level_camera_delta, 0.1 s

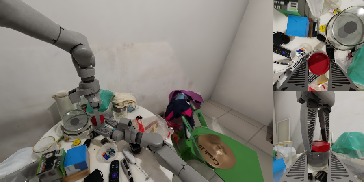R -220 491 464, -93 0 37, 37 0 93, 69. L -225 449 467, 0 100 0, -47 0 88, 69. Base. Camera 642, 0 50 87, 100 1 0

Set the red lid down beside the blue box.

R500500500500500500459 L500501500500494500490
